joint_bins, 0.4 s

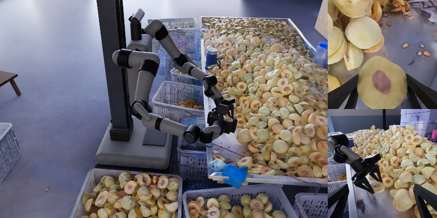R joints -1 52 21 -85 51 3 -92, 519 -355 659, 35 94 -1, 94 -35 -3, 89. L joints -31 2 -50 -82 29 46 0, 561 -167 496, 44 -57 -69, -79 -61 -1, 61. Torso joints 255. Base. Camera 351 -1500 1461, -9 82 -56, 99 11 0

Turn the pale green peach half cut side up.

128 141 119 133 137 114 133 255 130 83 133 182 115 134 136 166 128 128 128 128
